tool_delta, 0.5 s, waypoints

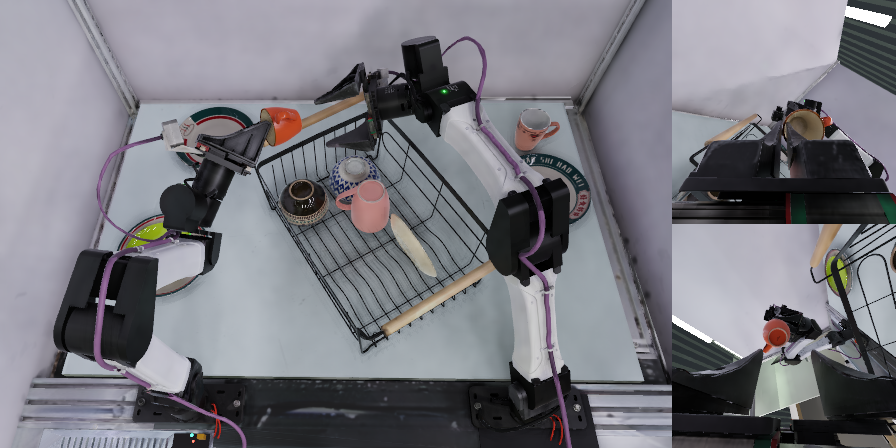R -29 653 592, -97 24 1, 21 88 -43, 74. L -145 649 579, 41 -44 80, 36 -73 -59, 6. Camera 958, -2 86 51, 100 2 0

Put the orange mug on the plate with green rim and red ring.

R505581455457508425505 L559372523540460524494
